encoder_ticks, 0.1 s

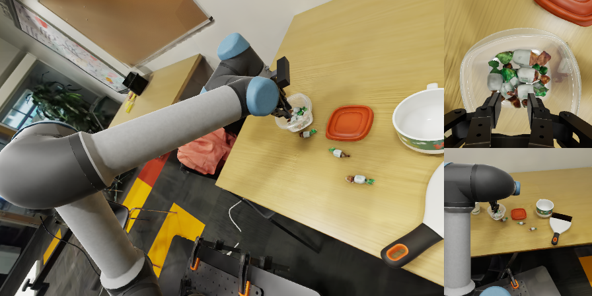R joints -205 -52 89 -126 -90 53, 668 -164 71, -1 0 -100, -98 -20 1, 29. Camera 241 -516 585, 36 71 -60, 27 -70 -67
-285,1453,3056,613,1022,2656,29

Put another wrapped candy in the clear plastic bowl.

-287,1446,3055,620,1022,2654,29
